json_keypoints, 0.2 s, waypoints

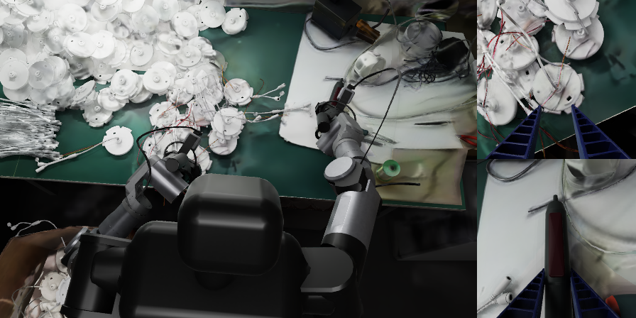R 624 -333 28, 71 -12 -69, -33 -93 -18, 33. L 369 135 87, 50 -13 -86, -42 -90 -10, 43. Camera -39 -38 1320, 33 1 -94, 7 -100 1
{"right": {"points": [538.8, -318.7, 111.3, 633.0, -307.8, 33.0, 615.6, -357.4, 23.4]}, "left": {"points": [309.8, 150.1, 189.9, 356.3, 106.2, 83.6, 382.5, 162.9, 90.2]}}

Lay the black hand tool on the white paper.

{"right": {"points": [541.0, -321.0, 111.1, 630.3, -326.5, 30.6, 623.8, -345.0, 27.0]}, "left": {"points": [309.7, 149.5, 189.7, 355.8, 104.6, 83.4, 382.7, 162.6, 90.0]}}
